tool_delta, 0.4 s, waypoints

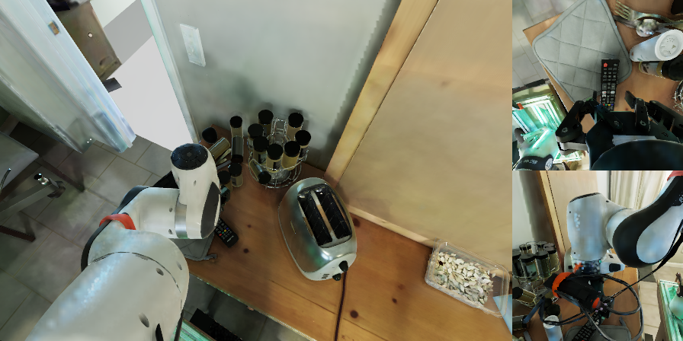R -132 786 278, -1 100 0, 71 0 70, 67. Camera 853, 0 88 48, 100 0 0

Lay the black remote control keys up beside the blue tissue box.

R498499512500499501501
